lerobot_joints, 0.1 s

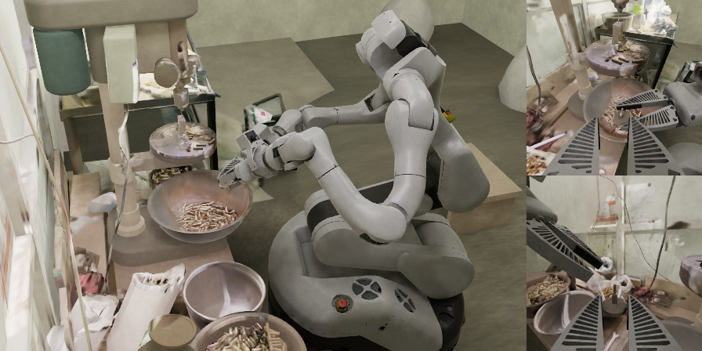R joints -79 -21 -2 -128 12 -16 31, 475 -30 320, 71 68 -18, 69 -72 -1, 41. L joints 36 47 8 -141 -59 77 -10, 469 23 374, 44 -63 -64, -82 -57 -1, 49. Camera 532 1568 1433, -9 -82 -56, -99 11 0
{"right_j1.pos": -78.9, "right_j2.pos": -20.9, "right_j3.pos": -1.6, "right_j4.pos": -127.8, "right_j5.pos": 12.4, "right_j6.pos": -15.7, "right_j7.pos": 31.3, "right_grip.pos": 34, "left_j1.pos": 35.8, "left_j2.pos": 46.6, "left_j3.pos": 8.5, "left_j4.pos": -141.5, "left_j5.pos": -58.8, "left_j6.pos": 77.0, "left_j7.pos": -9.9, "left_grip.pos": 41}

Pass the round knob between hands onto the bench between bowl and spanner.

{"right_j1.pos": -76.5, "right_j2.pos": -20.0, "right_j3.pos": -5.0, "right_j4.pos": -124.8, "right_j5.pos": 10.4, "right_j6.pos": -13.8, "right_j7.pos": 30.2, "right_grip.pos": 31, "left_j1.pos": 35.8, "left_j2.pos": 46.6, "left_j3.pos": 8.5, "left_j4.pos": -141.5, "left_j5.pos": -58.8, "left_j6.pos": 77.0, "left_j7.pos": -9.9, "left_grip.pos": 42}
